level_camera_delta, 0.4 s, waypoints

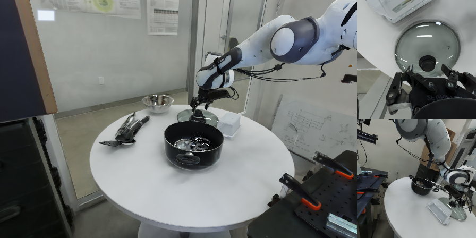R 134 460 1036, -14 97 21, -83 0 -55, 85. Camera 519, 1 44 90, 100 -3 0

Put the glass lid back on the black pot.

R495499501500499500460
